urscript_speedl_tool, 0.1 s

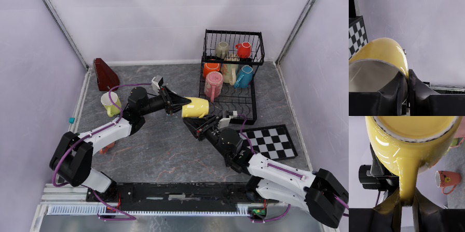R 17 716 386, -59 4 81, -1 100 -5, 14. L 18 684 450, 93 4 37, 3 -100 3, 8. Camera 965, -4 87 49, 100 5 0

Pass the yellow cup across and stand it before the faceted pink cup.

speedl(in_tool([0.002, 0.008, -0.002, -0.05, 0.04, 0.01]), a=5) # right
rq_move(255) # right
speedl(in_tool([-0.005, 0.000, -0.003, -0.03, 0.02, 0.00]), a=5) # left
rq_move(255) # left
